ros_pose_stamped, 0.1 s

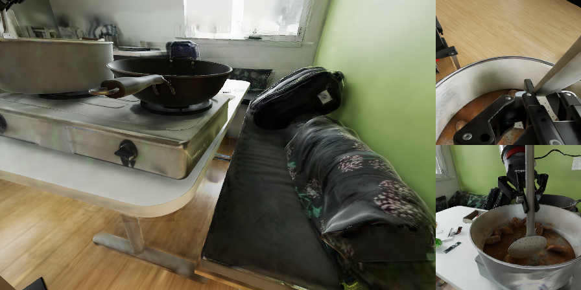R 397 422 354, -66 36 -66, 48 88 0, 21. Camera 259 -478 287, 71 50 -50, 60 -80 5
pose: {position: {x: 0.3967, y: 0.4225, z: 0.3544}, orientation: {x: -0.224, y: -0.883, z: -0.102, w: 0.399}}
gripper: {position: 0.0215}

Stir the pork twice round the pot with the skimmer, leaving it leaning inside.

pose: {position: {x: 0.4469, y: 0.4388, z: 0.3457}, orientation: {x: -0.225, y: -0.886, z: -0.100, w: 0.394}}
gripper: {position: 0.0000}
